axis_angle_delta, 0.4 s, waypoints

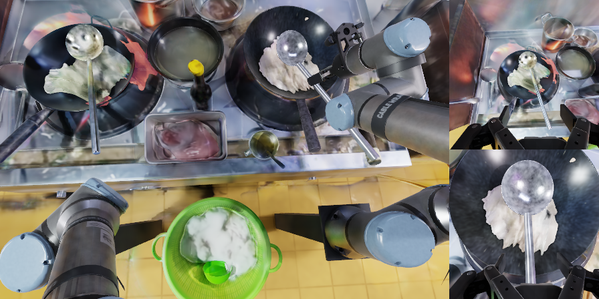R 497 -356 151, 31 15 -94, 43 -90 0, 87. L 376 455 485, 47 -3 -88, -2 -100 2, 87. Camera 81 -1 823, 26 -4 -97, -5 -100 3

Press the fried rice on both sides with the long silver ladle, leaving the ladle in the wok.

right position: -0.3 -0.2 3.5; rotation: 0.57 -0.81 0.13 0.3; gripper: 8.8
